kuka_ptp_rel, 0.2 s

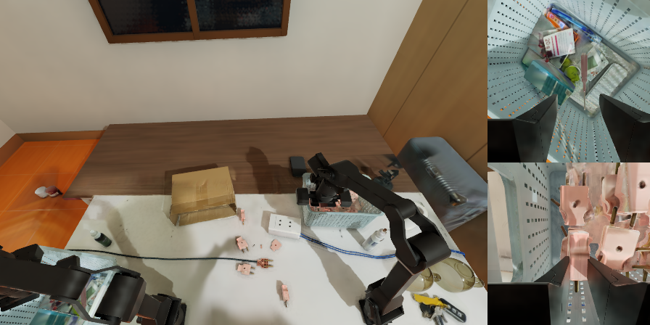R joints 19 101 79 -62 3 24, 330 -202 94, 12 -1 -99, -8 -100 0, 12. L joints 81 85 88 -82 -1 54, 43 592 211, 2 20 -98, 45 -88 -17, 40. Camera -74 67 817, 66 1 -75, -2 -100 -3

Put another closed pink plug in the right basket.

R: PTP_REL {A1 -0.08, A2 0.34, A3 0.68, A4 -0.58, A5 0.17, A6 0.07}
R: GRIP(0.0)
L: GRIP(39.7)
